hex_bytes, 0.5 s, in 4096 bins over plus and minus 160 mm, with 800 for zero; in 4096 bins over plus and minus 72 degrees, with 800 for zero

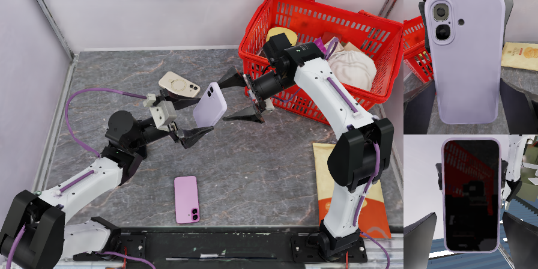R 28 651 455, -88 42 -23, 33 17 -93, 82. L -21 672 437, 93 -16 33, 35 19 -91, 75. Camera 957, -3 87 49, 100 3 0

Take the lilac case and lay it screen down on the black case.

9447FB6B285F81488C0018008008008008008004B9
